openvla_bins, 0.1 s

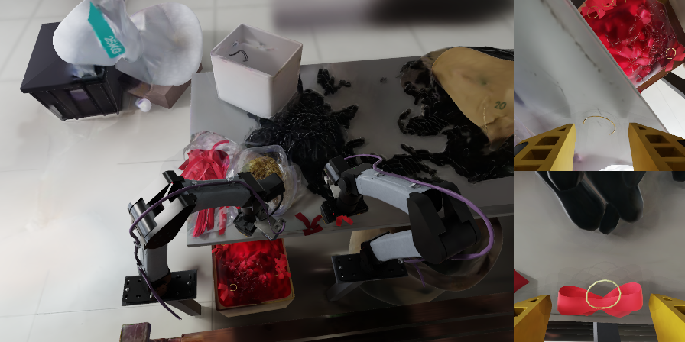R 275 142 959, 8 51 85, 96 -27 7, 77. L -15 171 946, 2 52 85, -54 72 -43, 40. Camera 915, -1 -52 -85

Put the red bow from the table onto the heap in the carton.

128 128 128 128 128 128 213 125 123 118 127 126 126 107
